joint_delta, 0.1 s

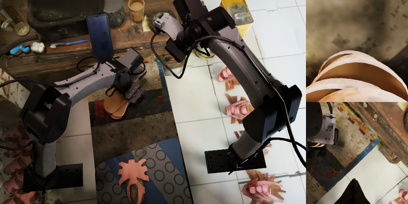R joints 25 100 99 -66 -14 -23, 351 -122 223, 25 38 -89, 77 -63 -5, 0. L joints -44 122 86 -47 0 -1, 305 39 15, 8 -7 -99, -69 -72 0, 92. Camera -48 -40 933, 31 -1 -95, -10 -100 -2

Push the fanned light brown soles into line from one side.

L494408411549500500501
